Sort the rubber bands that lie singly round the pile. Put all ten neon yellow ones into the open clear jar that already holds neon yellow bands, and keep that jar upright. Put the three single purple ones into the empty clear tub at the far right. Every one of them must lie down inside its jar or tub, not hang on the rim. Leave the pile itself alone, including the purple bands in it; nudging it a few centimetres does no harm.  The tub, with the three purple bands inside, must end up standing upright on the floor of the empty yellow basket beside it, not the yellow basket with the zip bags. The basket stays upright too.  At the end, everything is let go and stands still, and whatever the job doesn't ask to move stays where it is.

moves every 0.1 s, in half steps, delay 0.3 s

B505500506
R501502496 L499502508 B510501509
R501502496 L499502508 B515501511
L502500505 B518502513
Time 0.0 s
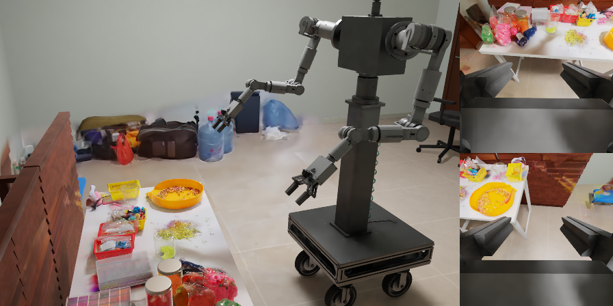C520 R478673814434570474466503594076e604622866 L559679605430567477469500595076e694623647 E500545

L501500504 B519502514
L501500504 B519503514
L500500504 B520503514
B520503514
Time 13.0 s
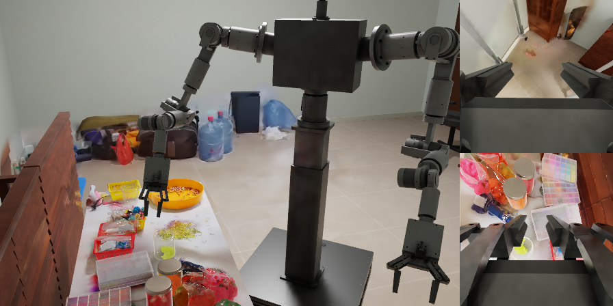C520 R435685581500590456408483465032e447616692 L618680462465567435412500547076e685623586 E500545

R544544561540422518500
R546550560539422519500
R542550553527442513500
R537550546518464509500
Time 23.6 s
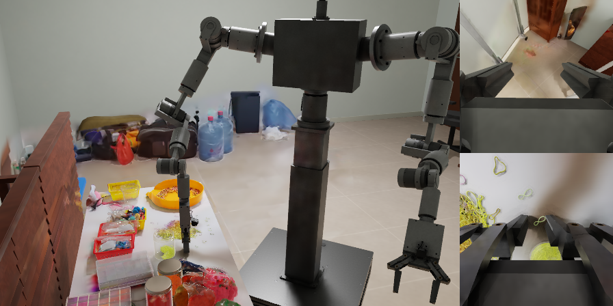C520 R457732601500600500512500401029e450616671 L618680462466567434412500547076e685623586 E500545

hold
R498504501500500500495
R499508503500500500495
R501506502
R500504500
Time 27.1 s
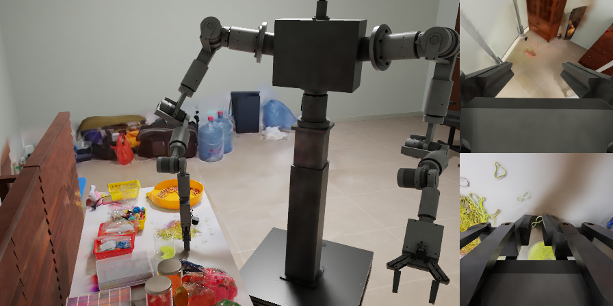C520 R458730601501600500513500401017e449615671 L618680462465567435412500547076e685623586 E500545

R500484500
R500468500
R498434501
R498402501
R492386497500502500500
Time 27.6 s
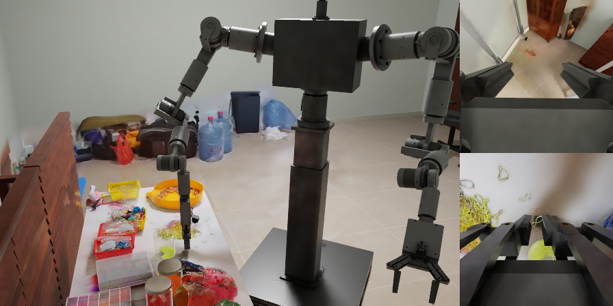C520 R458726601501600500513500401017e447615672 L618680462465567435412500547076e685623586 E500545

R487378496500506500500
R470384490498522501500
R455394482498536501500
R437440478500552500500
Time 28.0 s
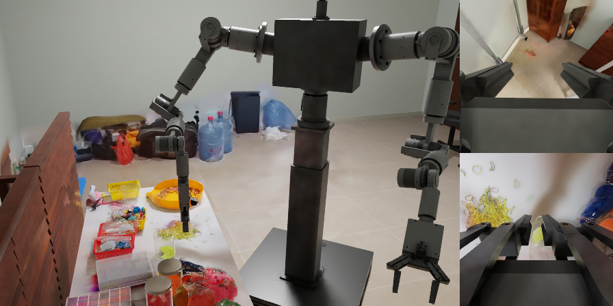C520 R457702601501600501510501401017e441612673 L618680462465567435412500547076e685623586 E500545

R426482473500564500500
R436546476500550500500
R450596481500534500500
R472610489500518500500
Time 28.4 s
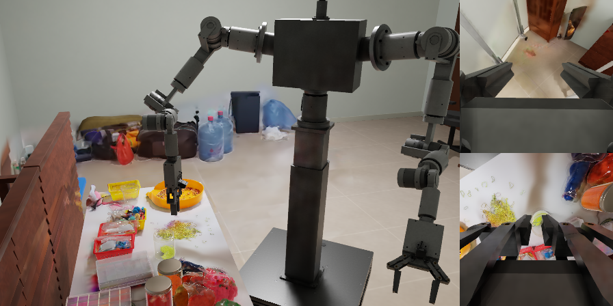C520 R445688596501600500471500404017e438609670 L618680462465567435412500547076e685623586 E500545

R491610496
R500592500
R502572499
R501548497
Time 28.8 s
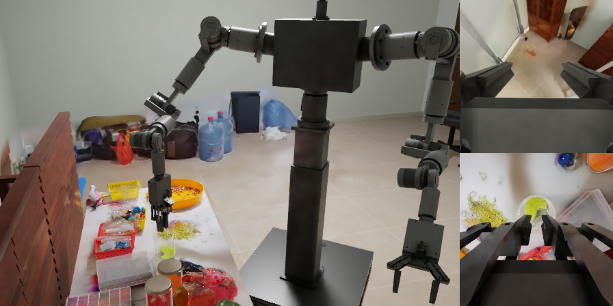C520 R436710593500600499456500410017e441610668 L618680462465567435412500547076e685623586 E500545

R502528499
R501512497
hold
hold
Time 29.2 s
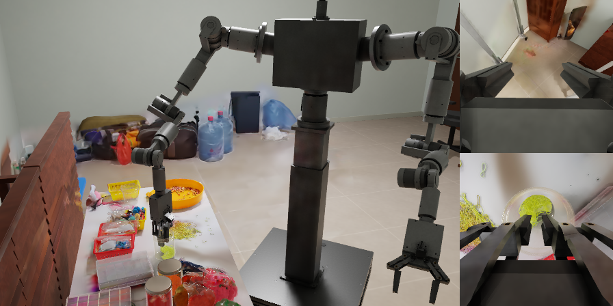C520 R436722593500600499456500410017e445612666 L618680462465567435412500547076e685623586 E500545

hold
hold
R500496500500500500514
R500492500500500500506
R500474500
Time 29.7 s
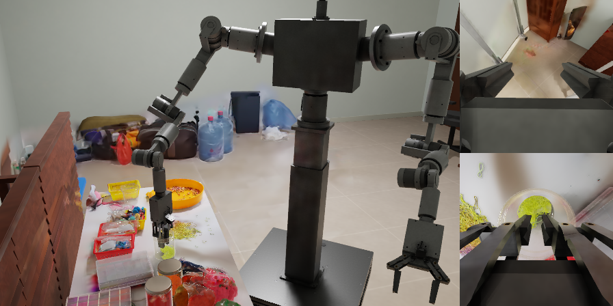C520 R436722593500600499456500410017e445612665 L618680462465567435412500547076e685623586 E500545

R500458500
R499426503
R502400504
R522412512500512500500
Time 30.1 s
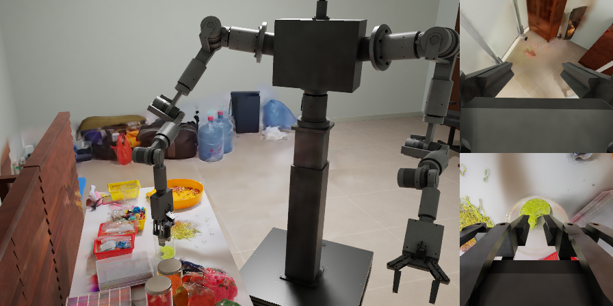C520 R437714593500600499456500410022e443611667 L618680462465567435412500547076e685623586 E500545

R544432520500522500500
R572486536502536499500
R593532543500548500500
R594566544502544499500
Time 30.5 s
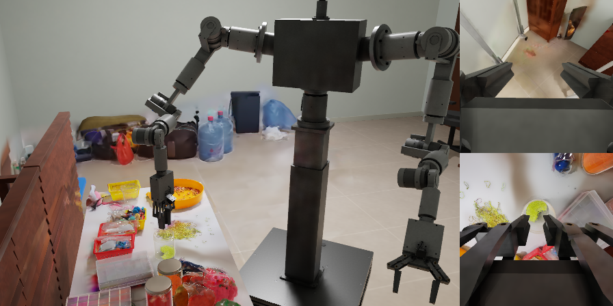C520 R444698596500600499444499417022e445613672 L618680462466567434412500547076e685623586 E500545

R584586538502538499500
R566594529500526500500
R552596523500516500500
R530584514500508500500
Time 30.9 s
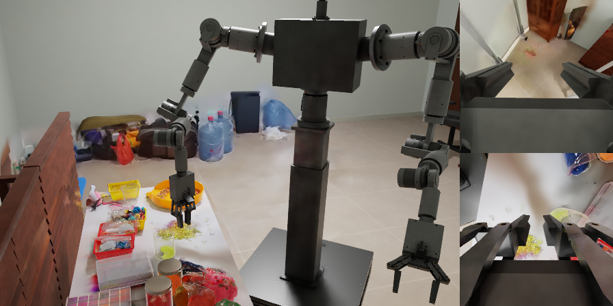C520 R462712604500600499421500439022e456619678 L618680462465567435412500547076e685623586 E500545

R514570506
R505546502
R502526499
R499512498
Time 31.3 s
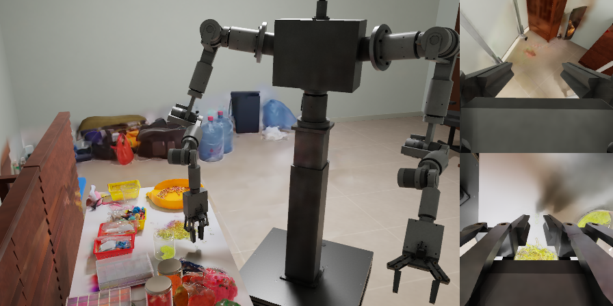C520 R468728607501600500417500444022e464621680 L618680462465567435412500547076e685623586 E500545

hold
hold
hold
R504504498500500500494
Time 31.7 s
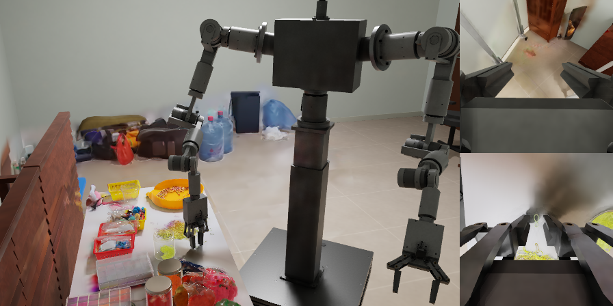C520 R467731607500600500417500444022e465621679 L618680462465567435412500547076e685623586 E500545

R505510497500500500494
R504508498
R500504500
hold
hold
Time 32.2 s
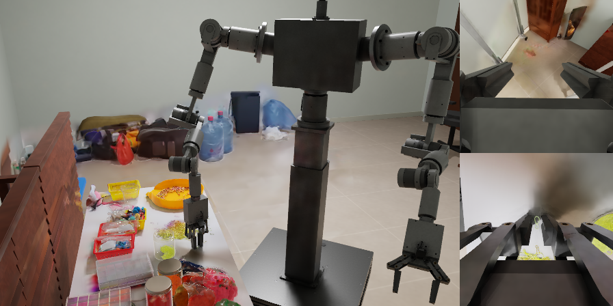C520 R468733606500600500417500444016e465621679 L618680462465567435412500547076e685623586 E500545

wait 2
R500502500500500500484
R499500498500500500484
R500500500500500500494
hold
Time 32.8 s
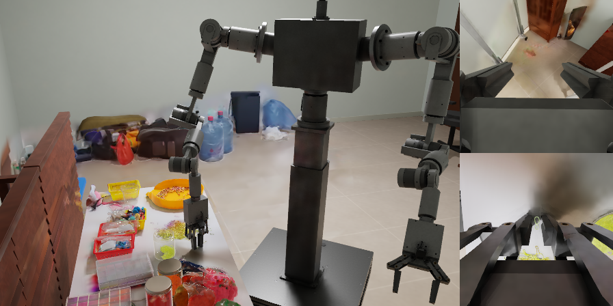C520 R468733607500600500417500444005e465621678 L618680462465567435412500547076e685623586 E500545

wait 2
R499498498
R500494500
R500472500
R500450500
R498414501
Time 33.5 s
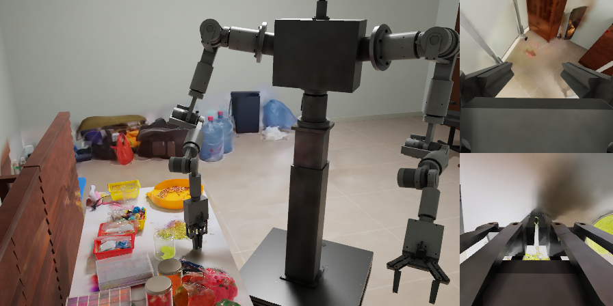C520 R468733606500600500417500444005e465621679 L618680462465567435412500547076e685623586 E500545

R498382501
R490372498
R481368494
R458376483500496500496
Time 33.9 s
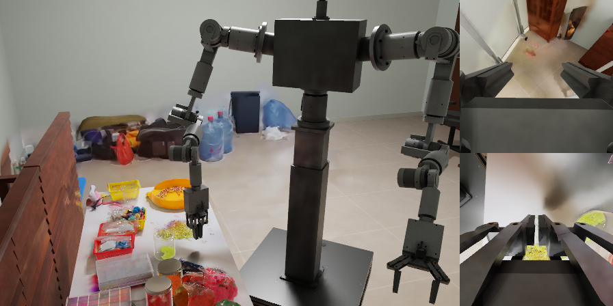C520 R468711606500600500418500443005e461620680 L618680462465567435412500547076e685623586 E500545

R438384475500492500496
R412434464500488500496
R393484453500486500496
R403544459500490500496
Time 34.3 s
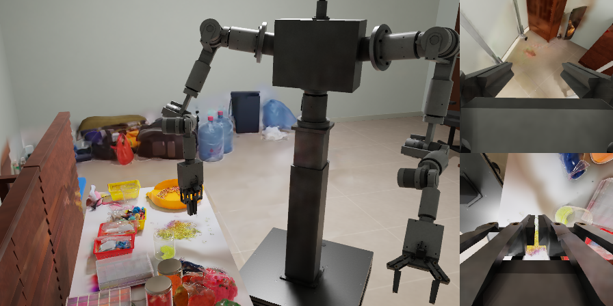C520 R458686602501600500421500439005e452617675 L618680462465567435412500547076e685623586 E500545

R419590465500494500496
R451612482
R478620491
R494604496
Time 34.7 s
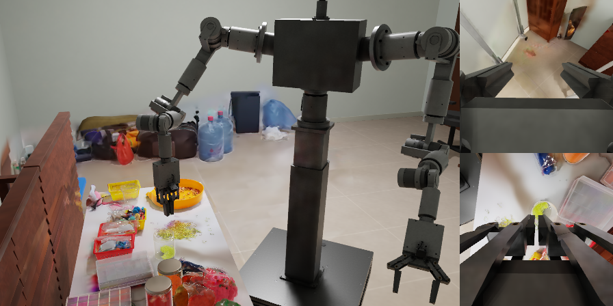C520 R439695595500600500425500434005e445613669 L618680462465567434412500547076e685623586 E500545

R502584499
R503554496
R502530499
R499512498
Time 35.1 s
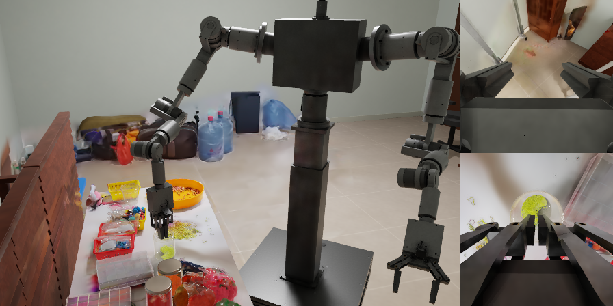C520 R436718593501600500425500434005e448613666 L618680462465567434412500547076e685623586 E500545

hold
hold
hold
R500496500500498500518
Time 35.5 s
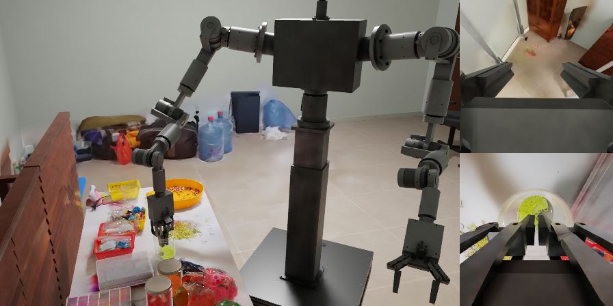C520 R436721593501600500425500434005e449613664 L618680462465567434412500547076e685623586 E500545

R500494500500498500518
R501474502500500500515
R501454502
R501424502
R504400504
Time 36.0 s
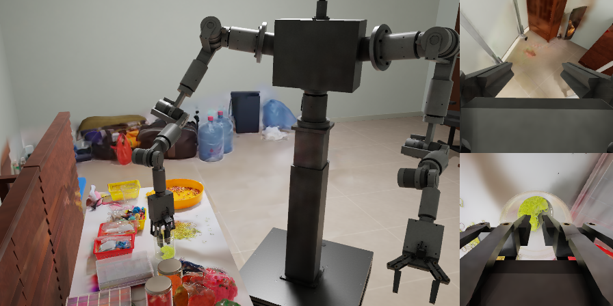C520 R437717593500600500426500433021e448613666 L618680462465567434412500547076e685623586 E500545

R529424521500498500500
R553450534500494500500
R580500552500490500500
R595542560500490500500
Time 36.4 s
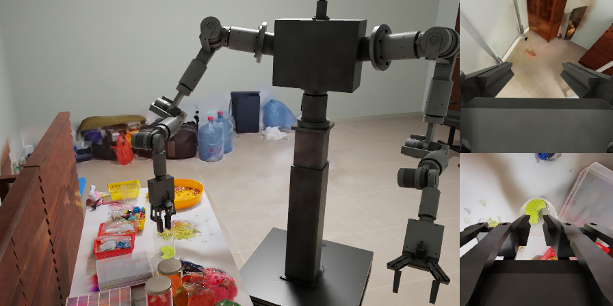C520 R440700595500600499426499433021e448614672 L618680462466567434412500547076e685623586 E500545

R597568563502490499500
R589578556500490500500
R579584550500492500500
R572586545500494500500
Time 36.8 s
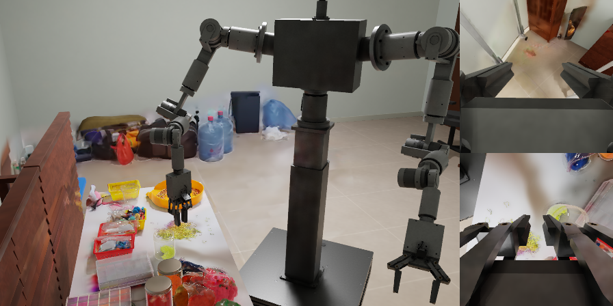C520 R460709607500600499431500427021e455619682 L618680462466567434412500547076e685623586 E500545

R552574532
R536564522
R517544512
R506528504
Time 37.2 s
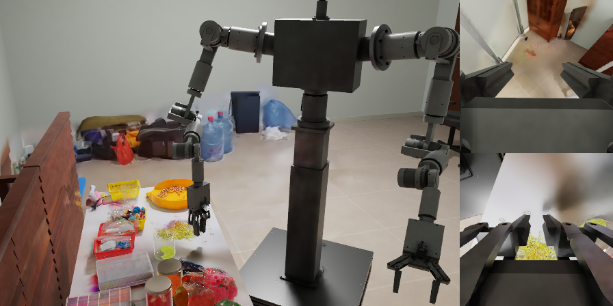C520 R473725615501600499434500425021e463622688 L618680462466567434412500547076e685623586 E500545

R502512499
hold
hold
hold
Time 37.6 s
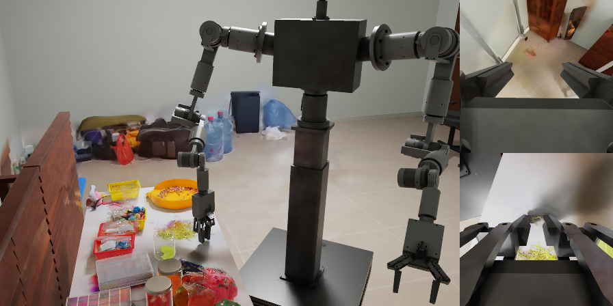C520 R475732617500600500434500425021e466623689 L618680462466567434412500547076e685623586 E500545

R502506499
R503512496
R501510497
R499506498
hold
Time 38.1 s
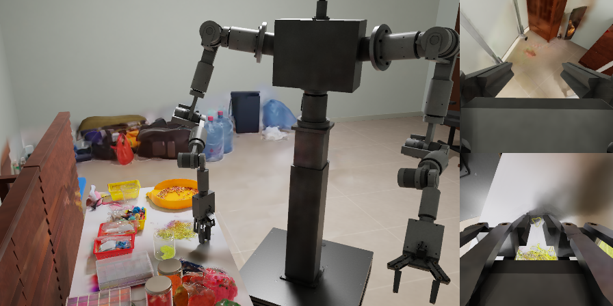C520 R475733616500600499434500425021e466623688 L618680462466567434412500547076e685623586 E500545

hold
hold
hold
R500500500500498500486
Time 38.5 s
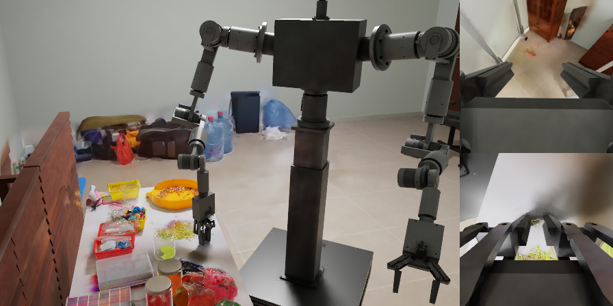C520 R475733616500600499434500425021e466623688 L618680462466567434412500547076e685623586 E500545

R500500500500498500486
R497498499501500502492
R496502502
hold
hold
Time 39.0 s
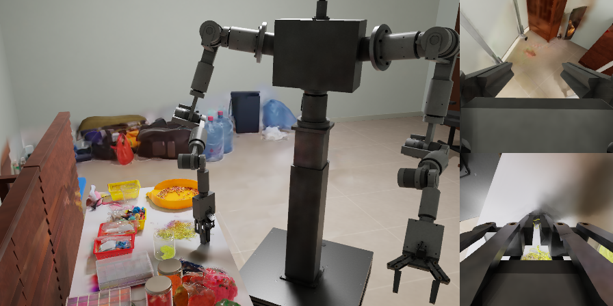C520 R475733616500600500434500425009e466623688 L618680462466567434412500547076e685623586 E500545

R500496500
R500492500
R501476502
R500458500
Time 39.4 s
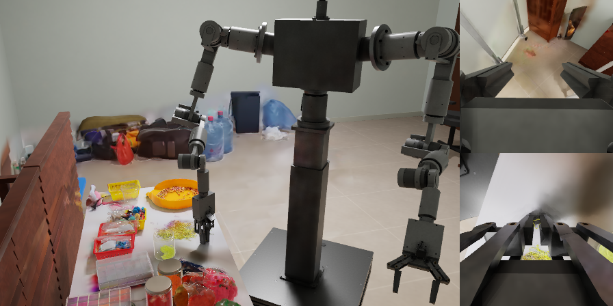C520 R475733616500600500434500425009e466623688 L618680462466567434412500547076e685623586 E500545

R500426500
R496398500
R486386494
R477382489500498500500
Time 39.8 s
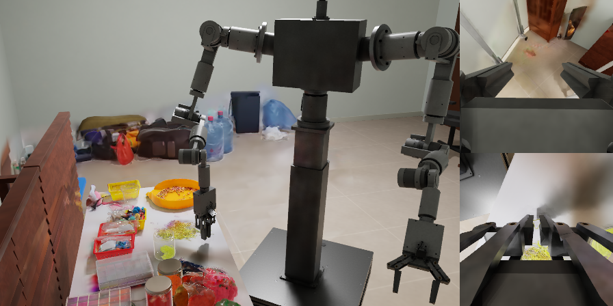C520 R476722615500600500435500424009e464622688 L618680462466567434412500547076e685623586 E500545

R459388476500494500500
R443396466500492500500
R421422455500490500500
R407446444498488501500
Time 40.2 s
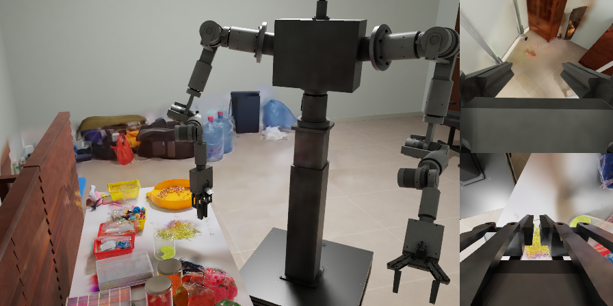C520 R471697613500600501436501423009e458620685 L618680462465567434412500547076e685623586 E500545

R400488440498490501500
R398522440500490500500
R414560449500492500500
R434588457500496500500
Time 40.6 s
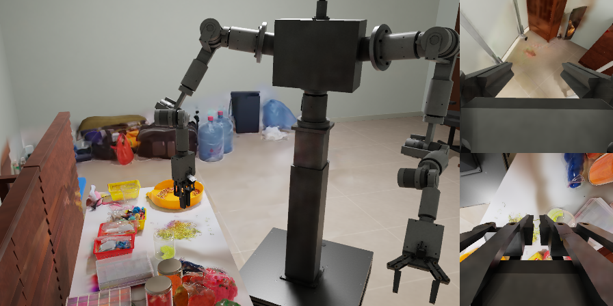C520 R449687600500600500445500417009e446614674 L618680462465567434412500547076e685623586 E500545

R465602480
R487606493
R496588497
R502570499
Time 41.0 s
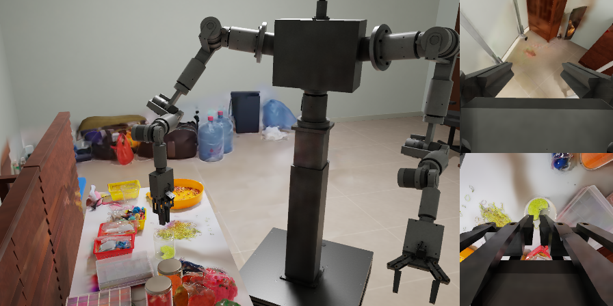C520 R437706593500600500447500415009e444612668 L618680462466567434412500547076e685623586 E500545

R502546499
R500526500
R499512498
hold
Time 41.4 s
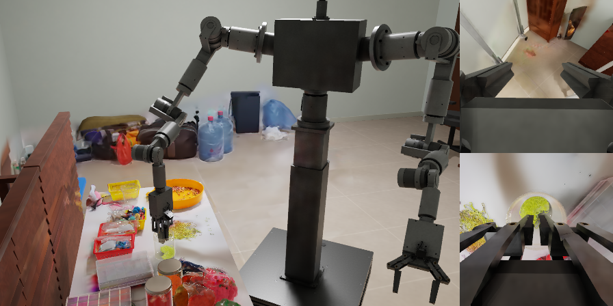C520 R437720593500600500447500415009e447612666 L618680462466567434412500547076e685623586 E500545

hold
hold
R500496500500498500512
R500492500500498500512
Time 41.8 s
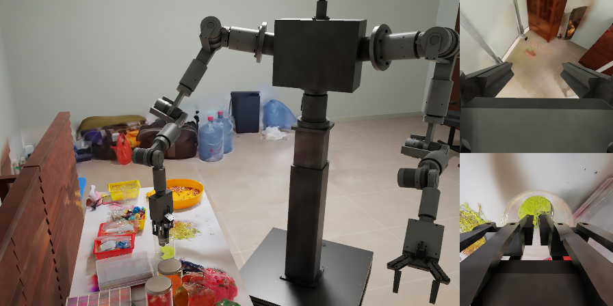C520 R437721593500600500447500415009e448612665 L618680462466567434412500547076e685623586 E500545

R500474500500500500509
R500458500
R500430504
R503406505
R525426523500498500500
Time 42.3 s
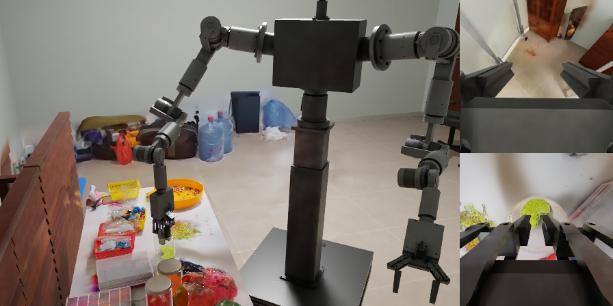C520 R437715593500600500448500415019e447612666 L618680462466567434412500547076e685623586 E500545

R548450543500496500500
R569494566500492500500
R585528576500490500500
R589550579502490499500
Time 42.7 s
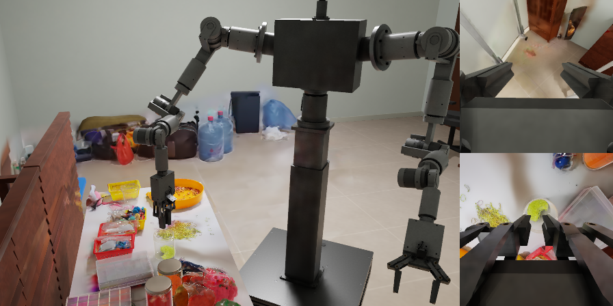C520 R444699599499600499450499414019e446614675 L618680462466567434412500547076e685623586 E500545

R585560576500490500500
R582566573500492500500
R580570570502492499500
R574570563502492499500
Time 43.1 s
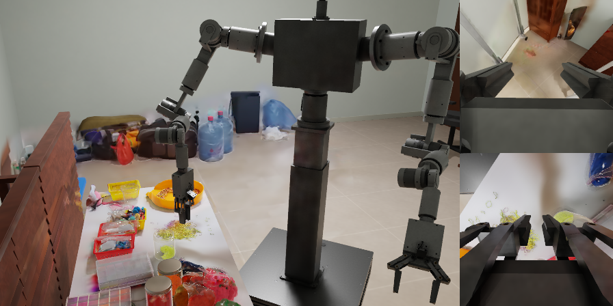C520 R461708613500600499455499411019e452618687 L618680462466567434412500547076e685623586 E500545

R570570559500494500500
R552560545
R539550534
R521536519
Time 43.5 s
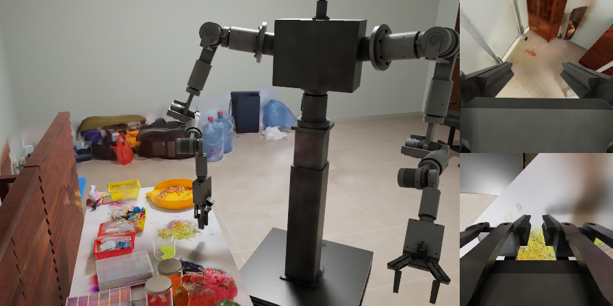C520 R478724628500600500461500408019e461622699 L618680462466567434412500547076e685623586 E500545

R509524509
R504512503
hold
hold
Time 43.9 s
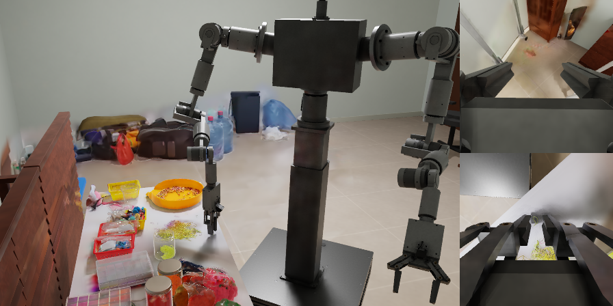C520 R482731631500600499460500408019e465622702 L618680462466567434412500547076e685623586 E500545

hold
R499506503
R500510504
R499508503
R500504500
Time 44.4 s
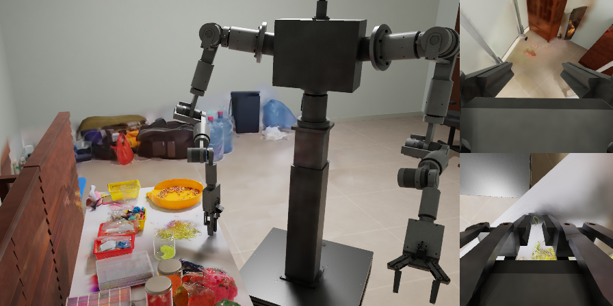C520 R482732631500600499460500408019e465622702 L618680462466567434412500547076e685623586 E500545

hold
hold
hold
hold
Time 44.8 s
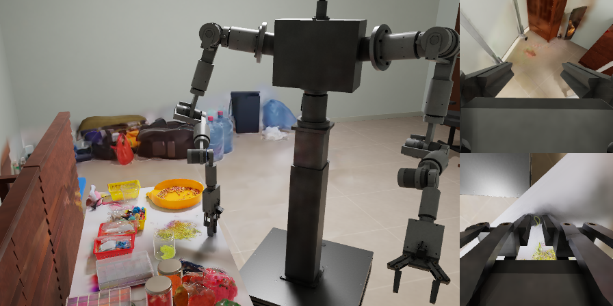C520 R482733632500600500460500408019e465622702 L618680462466567434412500547076e685623586 E500545

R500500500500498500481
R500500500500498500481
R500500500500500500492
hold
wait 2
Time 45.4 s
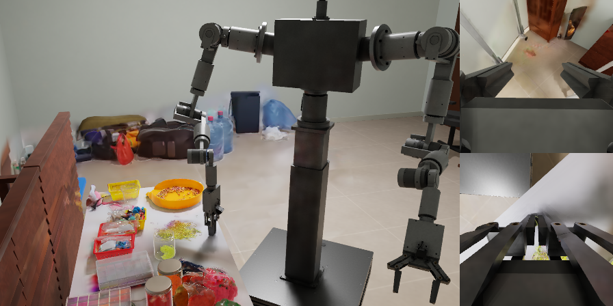C520 R482733632500600500461500408005e465622702 L618680462466567434412500547076e685623586 E500545

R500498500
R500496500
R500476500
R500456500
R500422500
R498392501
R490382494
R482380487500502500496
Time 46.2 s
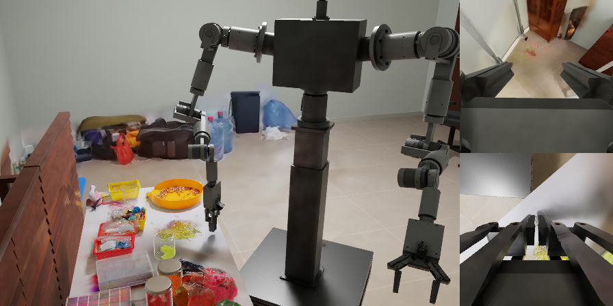C520 R483722632500600500461500408005e464622703 L618680462466567434412500547076e685623586 E500545

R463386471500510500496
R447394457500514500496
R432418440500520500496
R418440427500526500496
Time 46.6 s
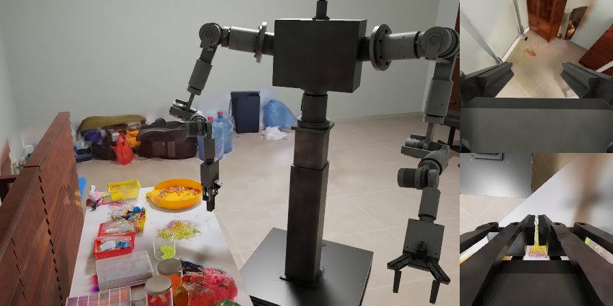C520 R477694628500600500457501410005e458620697 L618680462466567434412500547076e685623586 E500545

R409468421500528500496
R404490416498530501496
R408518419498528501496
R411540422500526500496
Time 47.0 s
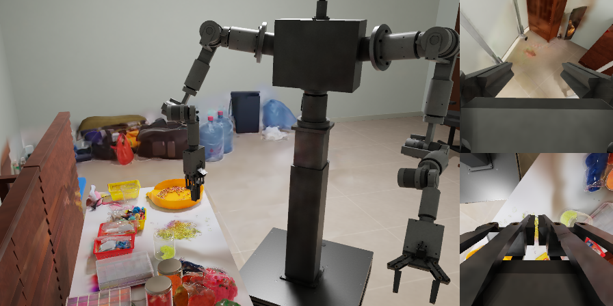C520 R459684612501600500440501420005e452618683 L618680462466567434412500547076e685623586 E500545

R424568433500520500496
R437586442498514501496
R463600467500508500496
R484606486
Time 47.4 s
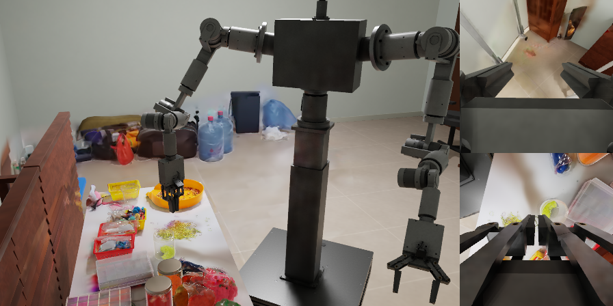C520 R442692597501600499428500431005e449615673 L618680462466567434412500547076e685623586 E500545

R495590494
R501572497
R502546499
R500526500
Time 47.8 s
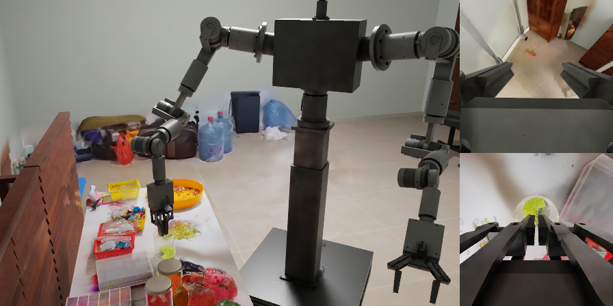C520 R436714594500600500425500434005e450614667 L618680462466567434412500547076e685623586 E500545

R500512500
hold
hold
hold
